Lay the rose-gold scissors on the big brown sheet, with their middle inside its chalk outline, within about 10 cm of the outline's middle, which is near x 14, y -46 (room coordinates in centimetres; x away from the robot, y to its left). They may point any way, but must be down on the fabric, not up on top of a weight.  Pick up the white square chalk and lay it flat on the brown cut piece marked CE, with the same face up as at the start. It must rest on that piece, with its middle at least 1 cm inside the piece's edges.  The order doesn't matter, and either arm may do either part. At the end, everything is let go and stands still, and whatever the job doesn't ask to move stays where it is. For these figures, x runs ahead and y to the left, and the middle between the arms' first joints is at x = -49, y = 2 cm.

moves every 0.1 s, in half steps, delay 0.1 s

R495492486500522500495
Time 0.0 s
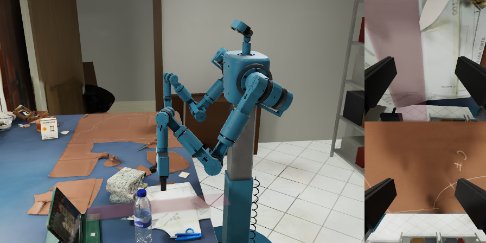C520 R482699802500600500492500600072e529679812 L481695586499600496489503599072e535671587

R486484475500544500500
R473478443500558500494
R467472421500568500495e463476418
R460474404500576500494e466470409
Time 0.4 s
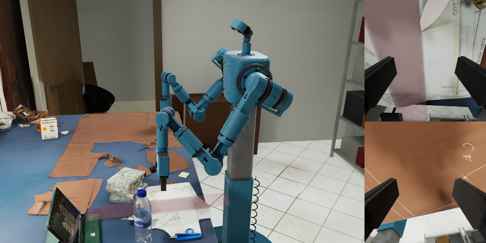C520 R479696793500600500529500596066e525678800 L481695586499600496489504599072e535671586

R457480400502580500495
R457486394500584500493
R457492392500588502495
R457498392500590500493
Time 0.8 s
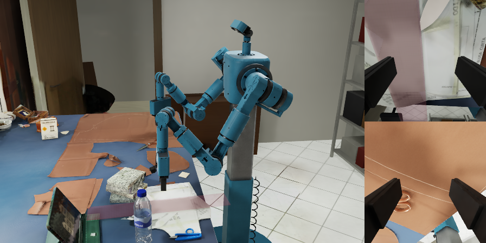C520 R471693771500600500581500559058e521671779 L481695586499600496489504599072e535671586

R459502392500590500495e490462431
R461508396500586500495e483466466
R460516404502582500500
R465520423502576500500
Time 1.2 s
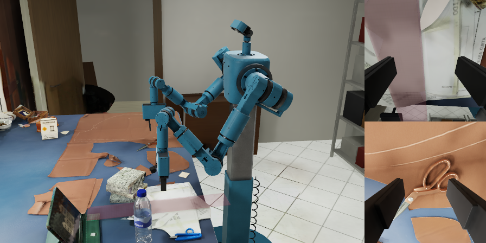C520 R462694748500600499600499493051e519664765 L481695586499600496489504599072e535671586

R471522439502570500500
R479520462502560500500
R486514481502550500500
R490508495500526500500
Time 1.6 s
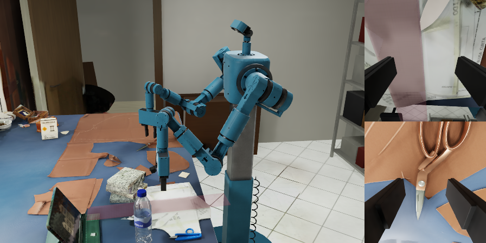C520 R458699735500600499584499446050e516660763 L481695586499600496489504599072e535671586

R494502503
R495500506
R495500506
R495500506
R498500504
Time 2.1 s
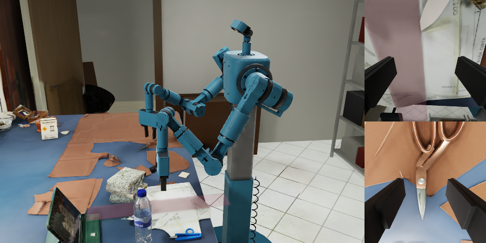C520 R457699734500600499580499441050e516659763 L481695586499600496489504599072e535671586

hold
hold
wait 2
R494516499500500500490
R488532497500498500490
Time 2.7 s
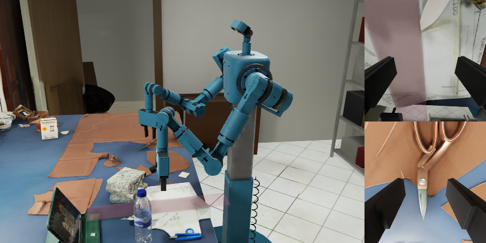C520 R456700734500600499580499440047e515659764 L481695586499600496489504599072e535671586

R490538499500498500495
R492538499e489506531
R498534500e487506537
R497530508
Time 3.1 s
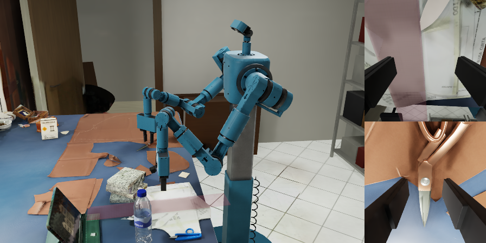C520 R454706733500600499581499441041e515660767 L481695586499600496489504599072e535671586

R500522502
R502516500
R500508500e490498517
Re488496517
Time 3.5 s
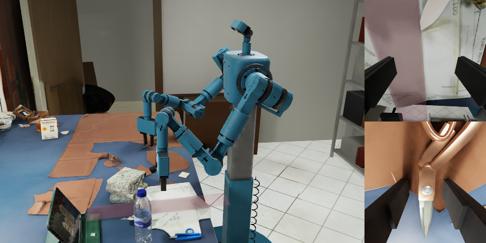C520 R454711733500600499581499441040e515661770 L481695586499600496489503599072e535671586

R497500506
hold
hold
hold
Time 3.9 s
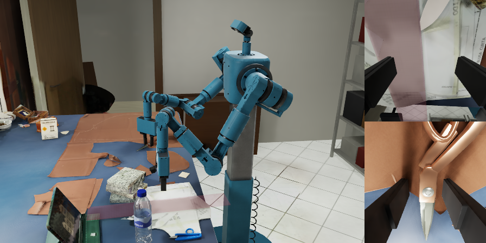C520 R454711734500600499581500441040e514661772 L481695586499600496489504599072e535671586

hold
R502498500
hold
R500500500500500500469
R500500500500500500469e491494509
R500500500500500500480e491496509
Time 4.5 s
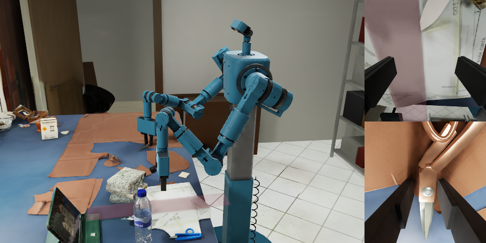C520 R454711733500600499581499441024e514661772 L481695586499600496489504599072e535671586

R500500502502500500489
R500498498500500500489
R500500500500500500489
R500482500
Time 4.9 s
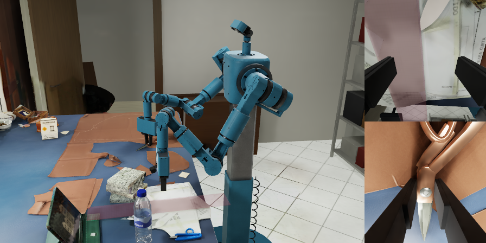C520 R454711734500600499581500441020e513661773 L481695586499600496489504599072e535671586

R500464500
R498452498
R498448498e473474516
R498470498e478482518
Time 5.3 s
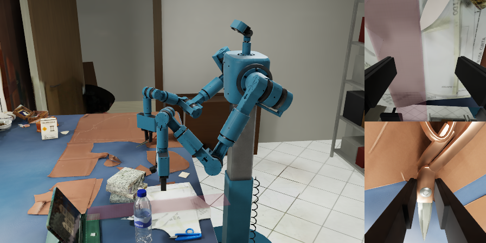C520 R455704734500600500581499441020e511659773 L481695586499600496489503599072e535671586

R498492504
hold
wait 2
R493494515500502500490
R487488529500504500490
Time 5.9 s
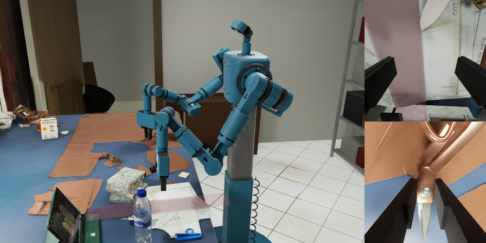C520 R454701734500600500581500441020e508657775 L481695586499600496489503599072e535671586

R477488554500512500490
R467488573500520500490e477492556
R460492593500524500490e476490568
R452494606500526500490
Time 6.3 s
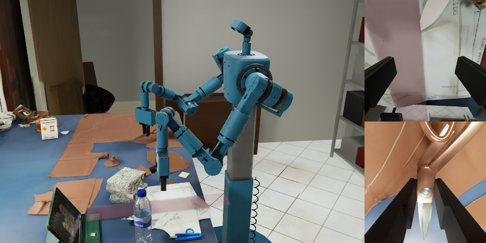C520 R449699746500600500574499433020e505656783 L481695586499600496489504599072e535671586

R452498608500528500490
R454500608500530500490
R454500608500532500490
R454498608500532500490
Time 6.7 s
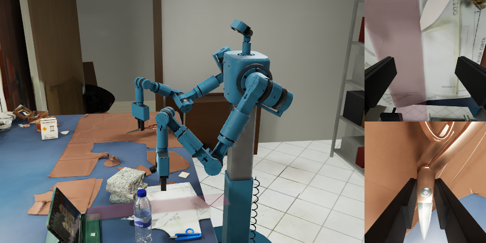C520 R439699769500600499559499419020e501654796 L481695586499600496489504599072e535671586

R454498606500530500490
R454498608502530500490
R454498606502530500490
R455498602500530500490
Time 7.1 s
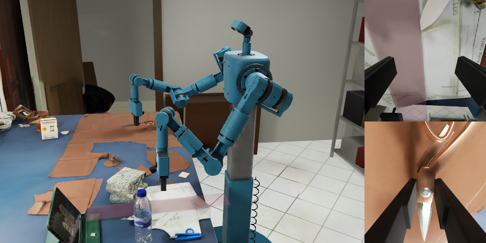C520 R429699791500600500539500408020e498649807 L481695586499600496489503599072e535671586

R459506595500526500490
R464510585500524500490
R472524566500520500490
R477534550500514500490
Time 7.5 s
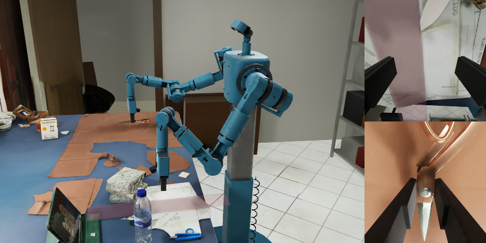C520 R421701810500600500521500402020e494642813 L481695586499600496489503599072e535671586

R489538533500506500490
R494536520
R497530510
R500522504
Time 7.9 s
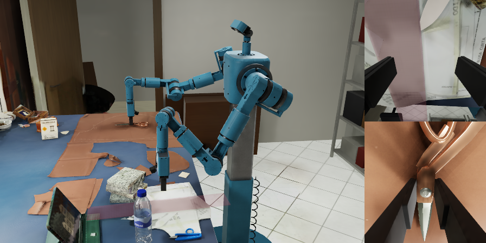C520 R418709816500600499517499401020e493639814 L481695586499600496489503599072e535671586

R500510502
hold
hold
hold
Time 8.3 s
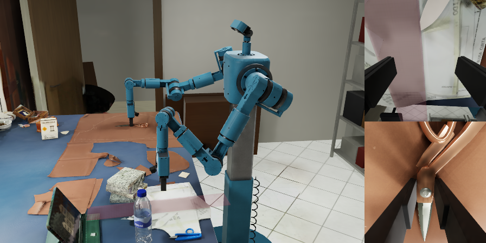C520 R418711817500600499516500401020e493639814 L481695586499600496489503599072e535671586

R500500500500502500514
R500500500500502500512
R500500500500500500505
hold
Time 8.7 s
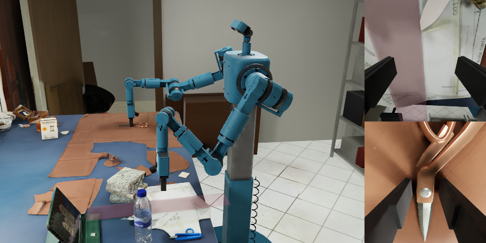C520 R418711817500600500516500401032e493639814 L481695586499600496489503599072e535671586

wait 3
R500478500500500500507
R502458500500500500507
R506436501500500500520
R514422501500500500517
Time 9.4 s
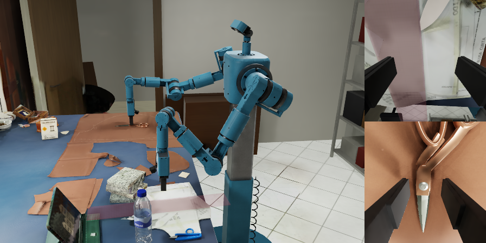C520 R419705817500600500517500401043e493639815 L481695586499600496489503599072e535671586

R514438503500500502523
R514462503500500500517
R508482501500500500507
hold
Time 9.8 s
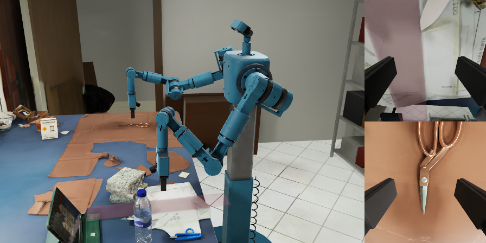C520 R421693817500600500517500401071e493638818 L481695586499600496489503599072e535671586

hold
hold
hold
L508496521500508500500
L518492542500518500500
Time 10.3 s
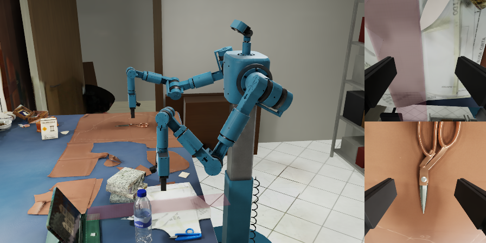C520 R421693817500600500517500401071e493639818 L481695587499600496490504599072e535671588

L535488577502524498500
L547486605502528498500
L550490621502532500500
L553496625502534500500
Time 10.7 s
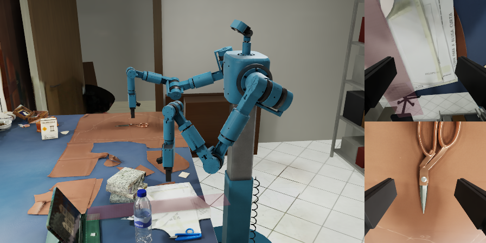C520 R421693817500600500517500401071e493639818 L489692604499600497508503600072e536674597

L555506625502534498500
L555512623502534498500
L549522607502532498500e542524596
L544530596504530498500
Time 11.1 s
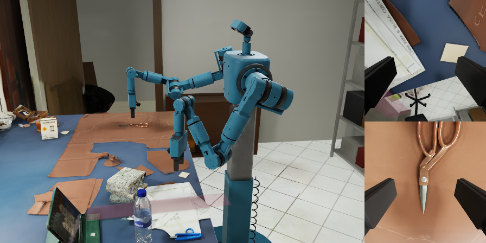C520 R421693817500600500517500401071e493639818 L500694630499600498533502594072e541678615

L531526563502526498500
L519520540502520498500e507508487
L509510517500510498500e498502478
L502504500
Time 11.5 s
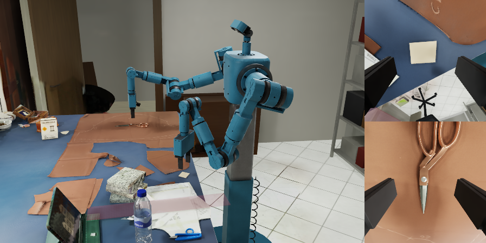C520 R421693817500600500517500401071e493639818 L506699642500600500548500588072e546681620

hold
hold
hold
L500518498500500500490
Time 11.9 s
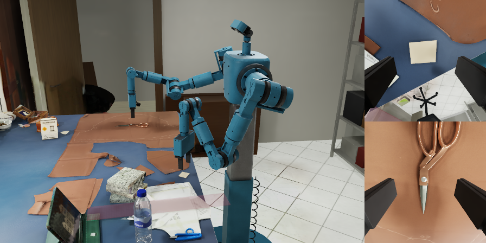C520 R421693817500600500517500401071e493639818 L506699642501600500549500587072e546682619

L499536494500498500490
L501542492500498500495
L501542494e514512455
L500538496e508508455
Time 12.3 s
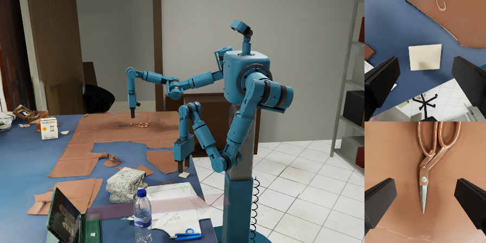C520 R421693817500600500517500401071e493639818 L505706642500600500548500588064e549684615

L500530496
L502522498
L502518498
L500510500
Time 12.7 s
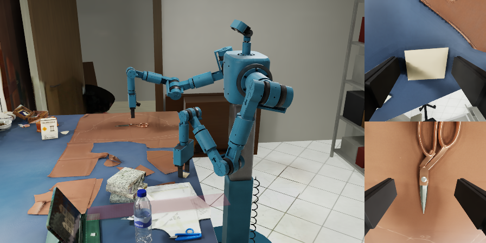C520 R421693817500600500517500401071e493639818 L505711641500600500548500588063e550685609

Le497498490
Le495498490
hold
hold
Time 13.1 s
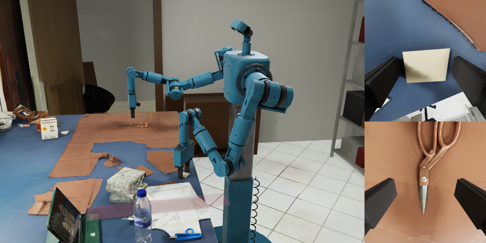C520 R421693817500600500517500401071e493639818 L505712641500600500548500588063e550685608

hold
L500500500500498500478
L500500500500498500478
L500500500500500500489
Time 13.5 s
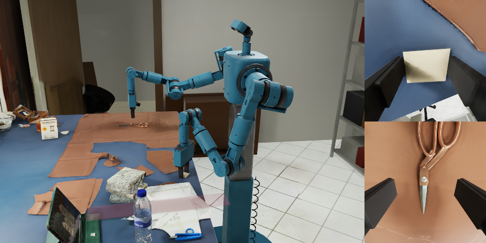C520 R421693817500600500517500401071e493639818 L505712641500600500547500588050e550685608

L502500500500500500493
L500498500500500500493
L500500500500500500493
L500482500
L500464500
L498454502
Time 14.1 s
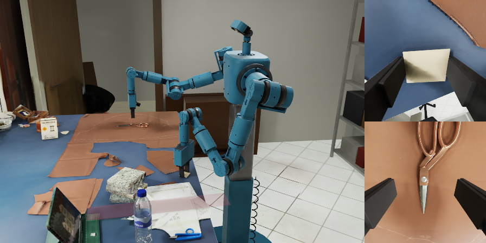C520 R421693817500600500517500401071e493639818 L506710641501600499547500588048e550684609

L498448500
L498468502e476486496
L498492504e487494487
hold
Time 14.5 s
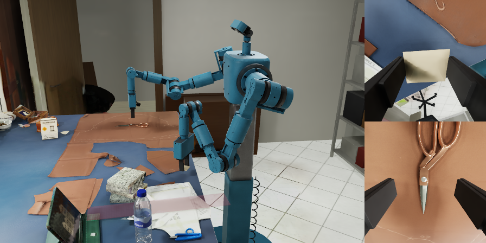C520 R421693817500600500517500401071e493639818 L505703641501600500547500588048e545682611

hold
hold
L493494513
L485488529
L469486559
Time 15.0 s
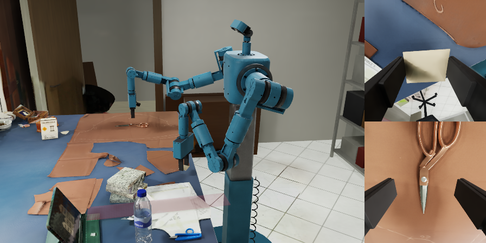C520 R421693817500600500517500401071e493639818 L505702642501600500547500588048e544681611

L457486582e449462532
L449490596e443452533
L445494600
L449500598
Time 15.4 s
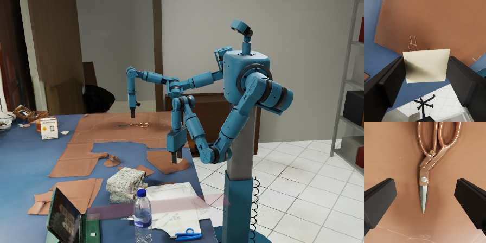C520 R421693817500600500517500401071e493639818 L495700661501600500547500588048e534673620

L454506590
L461522573e468462523
L469534557e473470508
L479540530
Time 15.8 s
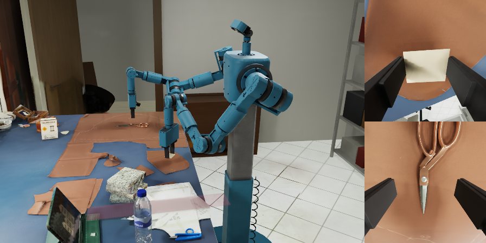C520 R421693817500600500517500401071e493639818 L486704679501600501547499588048e527665629

L490540519
L495532510
L500524504
L500512502
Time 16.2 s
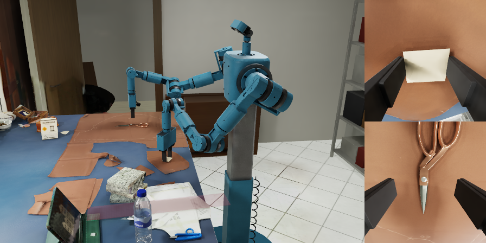C520 R421693817500600500517500401071e493639818 L483711682500600500547500588048e526664629

Le493496491
Le493496491
hold
hold
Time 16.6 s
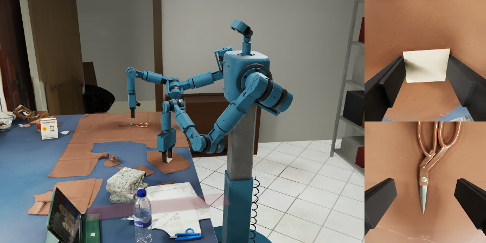C520 R421693817500600500517500401071e493639818 L483712683500600500547500588048e526664628

hold
L500500500500500500514
L500500500500500500512
hold
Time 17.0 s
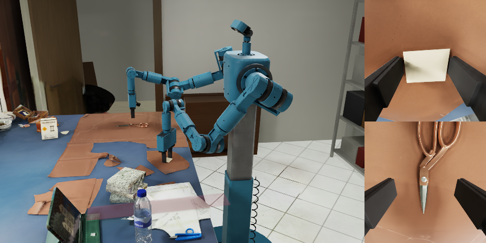C520 R421693817500600500517500401071e493639818 L483712683500600500547500588058e526664628

hold
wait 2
L500478500
L502456500
L508436503500500500506
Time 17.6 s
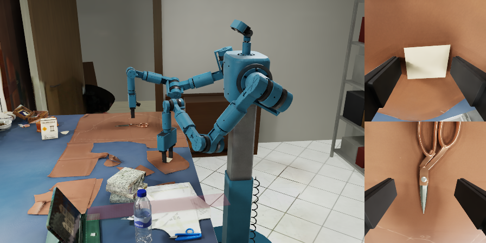C520 R421693817500600500517500401071e493639818 L484709682501600499547500588060e526663629

L514422503500500500506
L516438503502500502508
L514460503502500502506e484484495
L508482503e485486489
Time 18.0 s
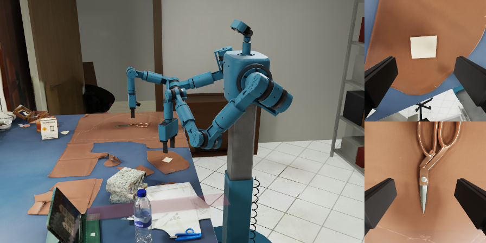C520 R421693817500600500517500401071e493639818 L487696683500600500547500588070e523659631

L498494500
hold
hold
hold
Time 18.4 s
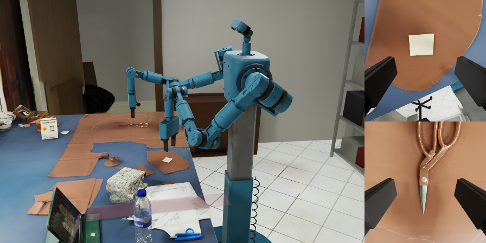C520 R421693817500600500517500401071e493639818 L487694683500600500547500588071e522658630

hold
hold
hold
hold
